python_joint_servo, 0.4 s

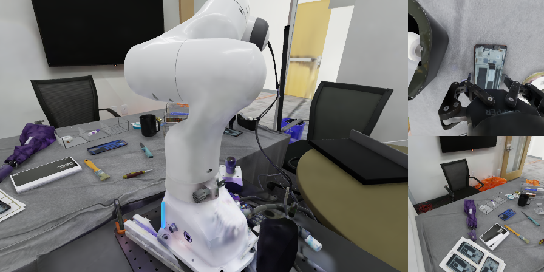R joints -61 61 14 -74 -17 133 -60, 464 -570 3, 0 0 -100, -27 96 0, 88. Camera -315 224 433, 72 -58 -38, -63 -78 0
arm.servo_j([-1.070, 1.056, 0.249, -1.291, -0.292, 2.319, -1.041])
arm.gripper.move(0.088)

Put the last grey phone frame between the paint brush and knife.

arm.servo_j([-1.072, 1.049, 0.249, -1.301, -0.290, 2.317, -1.041])
arm.gripper.move(0.085)
